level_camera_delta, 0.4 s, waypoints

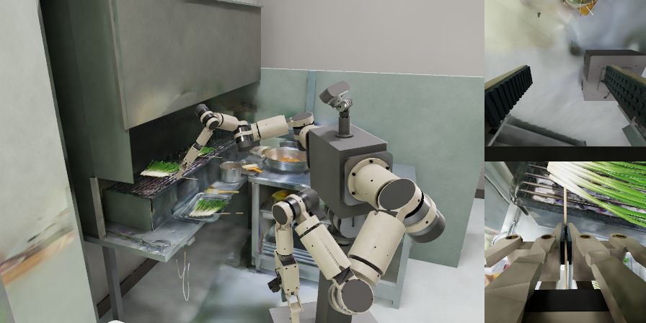R -297 650 1591, -54 83 14, 19 -3 98, 2. L 133 739 809, 11 99 2, -20 0 98, 76. Base. Head -50 45. Camera 906, 0 34 94, 100 0 0

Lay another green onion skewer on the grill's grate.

R487498514502501501498 L500500500 B500500500 E501500
